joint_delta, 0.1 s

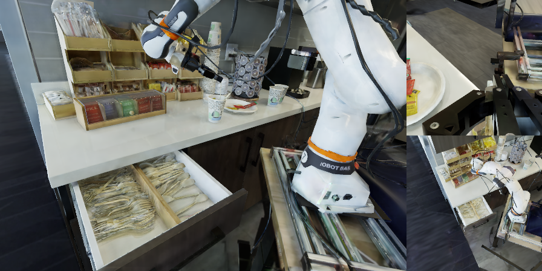R joints -8 37 -25 -88 -25 70 -40, 344 -350 199, -91 -11 -39, -12 99 1, 6. Camera 301 515 361, 9 -89 -46, -98 -15 9

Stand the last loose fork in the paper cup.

R494516501503512514516494
